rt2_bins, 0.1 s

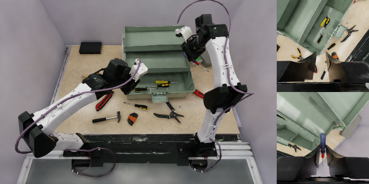R 436 -271 253, 44 13 -89, 64 -74 21, 21. L 281 43 222, 50 -55 -67, -81 -57 -13, 37. Camera -109 12 864, 48 0 -88, 0 -100 0

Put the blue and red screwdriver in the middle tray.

0 136 143 122 127 123 145 255 128 128 128 128 128 128 151
